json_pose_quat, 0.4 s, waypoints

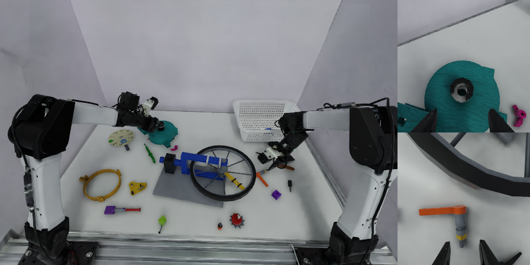R 332 -280 54, -7 41 -91, 87 47 15, 32. L 516 216 111, 66 -40 -63, -52 -86 0, 50. Camera -174 11 666, 75 0 -66, 2 -100 2
{"right": {"position": [0.332, -0.280, 0.054], "rotation": [0.135, -0.489, -0.846, -0.164], "gripper": 0.032}, "left": {"position": [0.516, 0.216, 0.111], "rotation": [0.113, 0.871, -0.242, 0.412], "gripper": 0.050}}

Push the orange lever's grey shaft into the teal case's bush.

{"right": {"position": [0.327, -0.278, 0.056], "rotation": [0.147, -0.470, -0.857, -0.150], "gripper": 0.033}, "left": {"rotation": [0.112, 0.871, -0.243, 0.412]}}
